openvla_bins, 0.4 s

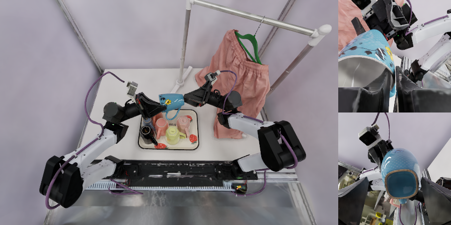R 73 -70 665, -94 -35 -4, -7 9 99, 80. L -25 -26 633, 93 -36 -8, 12 49 -86, 7. Camera 856, -3 -49 -87

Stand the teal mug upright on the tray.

112 137 135 139 157 112 242 108 135 131 111 101 122 0
